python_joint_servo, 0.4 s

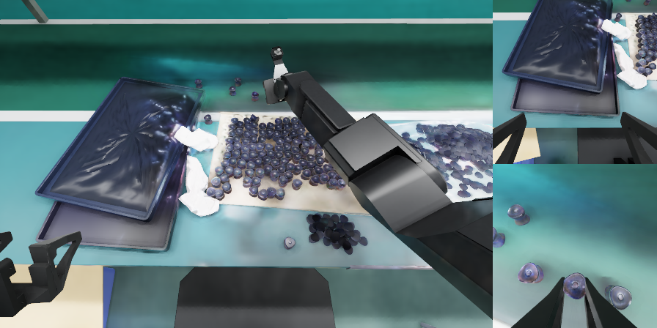R joints -42 2 34 -49 -24 -5 40, 761 -54 33, 68 23 -70, 32 -95 0, 20. L joints -30 -2 55 146 51 -25 -85, 277 323 200, 71 0 -70, 0 -100 0, 99. Torso joints 78. Base. Camera 218 25 522, 49 1 -87, 0 -100 -1
right.servo_j([-0.733, 0.040, 0.596, -0.857, -0.417, -0.086, 0.697])
right.gripper.move(0.020)
left.servo_j([-0.521, -0.032, 0.965, 2.556, 0.888, -0.440, -1.475])
left.gripper.move(0.099)
torso.move(0.078)
base.move(0.000, 0.000, 0.000)

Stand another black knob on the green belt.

right.servo_j([-0.737, 0.029, 0.598, -0.805, -0.417, -0.073, 0.656])
right.gripper.move(0.014)
